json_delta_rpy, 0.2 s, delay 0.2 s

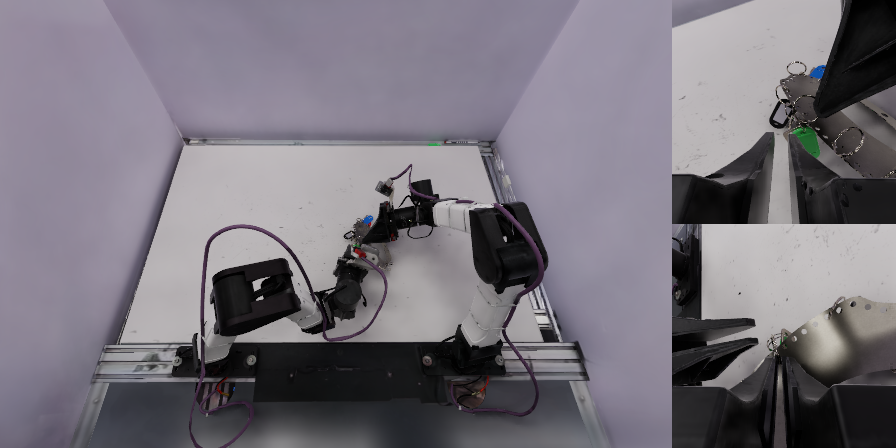R 309 -79 85, -4 96 -29, 72 -17 -67, 2. L 272 -36 90, 98 -19 -3, -19 -95 -23, 13. Camera -110 11 854, 52 -1 -86, -1 -100 0

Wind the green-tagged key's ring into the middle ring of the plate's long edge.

{"right": {"position": {"x": 1.4, "y": -1.4, "z": 0.5}, "rotation": {"roll": 0.0, "pitch": 0.0, "yaw": 0.4}, "grip": 0.00}, "left": {"position": {"x": -0.2, "y": -0.2, "z": 0.4}, "rotation": {"roll": -0.1, "pitch": 0.2, "yaw": 0.0}, "grip": 0.11}}
